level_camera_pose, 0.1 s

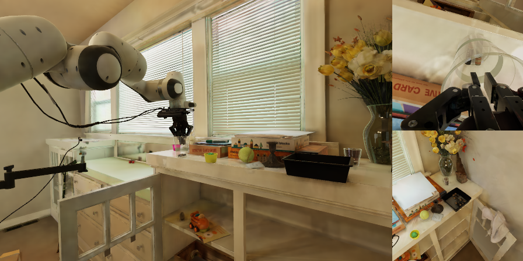R -72 89 981, 8 98 17, -90 -1 44, 15. Camera 164, 0 3 100, 100 2 0
R482522495508598517410499544015

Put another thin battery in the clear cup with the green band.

R482520495508598518410499544015
